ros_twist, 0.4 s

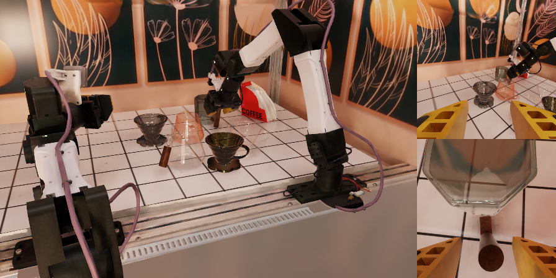R 485 -203 61, 58 8 -81, 10 -100 -2, 53. L 212 213 227, 81 -58 8, -59 -80 7, 42. Camera -615 256 467, 86 -33 -39, -36 -93 1

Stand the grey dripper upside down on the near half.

right_twist: {linear: {x: -0.058, y: 0.011, z: 0.124}, angular: {x: -0.05, y: 0.01, z: 0.04}}
right_gripper: {position: 0.054}
left_twist: {linear: {x: 0.000, y: 0.000, z: 0.000}, angular: {x: 0.00, y: 0.00, z: 0.00}}
left_gripper: {position: 0.042}
